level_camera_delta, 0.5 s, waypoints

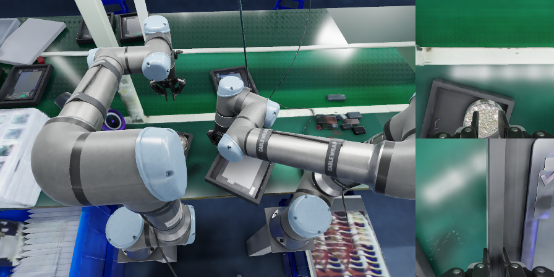R 58 798 432, -4 98 -18, 89 -5 -46, 15. L -151 703 629, 0 100 -1, 100 0 6, 25. Camera 936, 0 85 52, 100 0 0

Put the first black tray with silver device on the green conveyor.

R603418518499537500485 L500500500500500500499
